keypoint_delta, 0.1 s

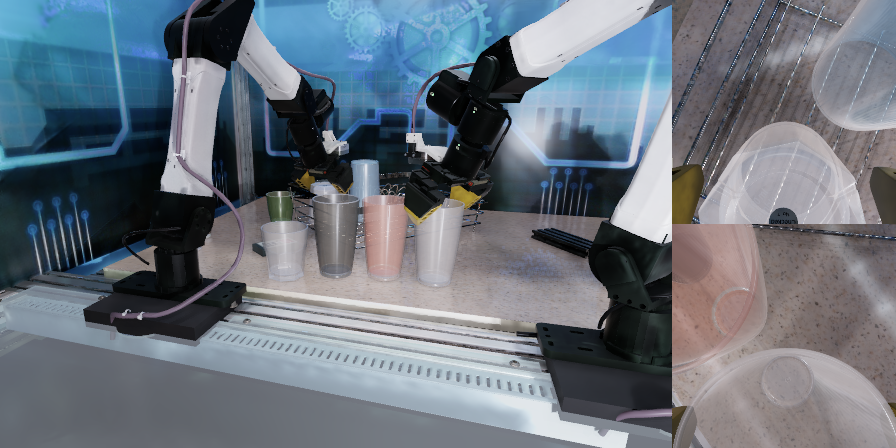R 171 173 691, -27 91 33, 77 0 64, 92. L -21 189 995, 29 86 42, 82 1 -58, 86. Camera 294, 0 27 96, 100 0 0

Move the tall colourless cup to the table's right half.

R499498501497500499503499505 L499495498504501496496503501
